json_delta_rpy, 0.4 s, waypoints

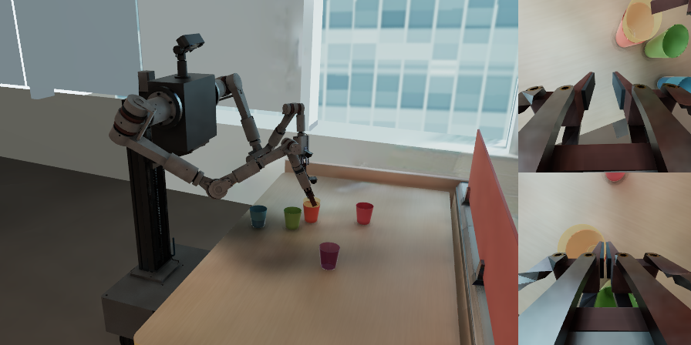R 597 123 108, 30 31 -90, 50 -86 -13, 3. L 500 273 164, 11 -17 -98, -26 -96 14, 27. Base. Head 0 56. Camera 1034 -1659 911, -34 88 -34, 93 36 0

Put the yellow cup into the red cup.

{"right": {"position": {"x": 0.4, "y": -1.9, "z": -1.1}, "rotation": {"roll": -0.4, "pitch": 0.3, "yaw": 0.4}, "grip": 0.36}, "left": {"position": {"x": 0.0, "y": 0.3, "z": 0.0}, "rotation": {"roll": 0.4, "pitch": 0.6, "yaw": 0.4}, "grip": 0.35}, "head": {"pan": 0.0, "tilt": -0.1}}
